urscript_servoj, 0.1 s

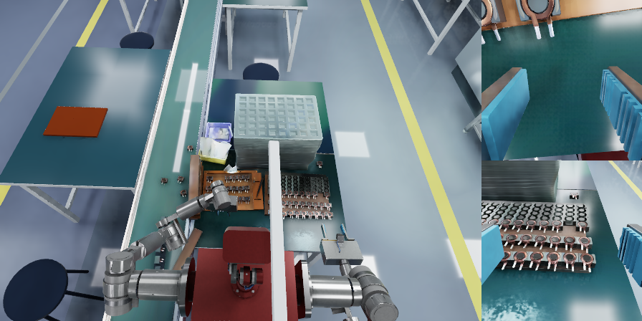R joints 47 -93 80 124 -34 -12 -154, 288 -382 176, 94 2 -34, 2 -100 1, 74. L joints -124 -103 150 -83 -25 107 -63, 376 102 80, 1 -4 -100, -7 -100 4, 47. Camera -107 18 1342, 53 1 -85, 3 -100 1
servoj([0.8143, -1.6253, 1.3948, 2.1583, -0.5964, -0.2096, -2.6916]) # right
rq_move(0) # right
servoj([-2.1674, -1.7890, 2.6224, -1.4538, -0.4392, 1.8761, -1.1050]) # left
rq_move(94) # left

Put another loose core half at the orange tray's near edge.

servoj([0.8161, -1.6194, 1.4004, 2.1573, -0.5915, -0.2073, -2.6885]) # right
servoj([-2.1400, -1.8028, 2.6483, -1.4477, -0.4220, 1.8165, -0.9665]) # left
rq_move(95) # left
